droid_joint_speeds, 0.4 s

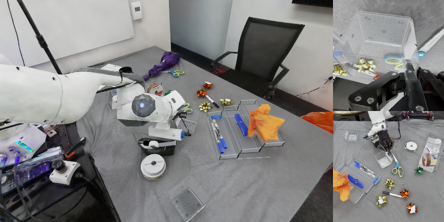R joints -86 64 53 -116 -14 172 -81, 612 -273 69, 61 32 -72, -55 83 -10, 5. Camera 263 -724 617, 40 62 -67, 81 -58 -6

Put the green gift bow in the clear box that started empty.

[-0.01, 0.01, 0.00, 0.00, 0.00, 0.00, 0.00, 0.66]
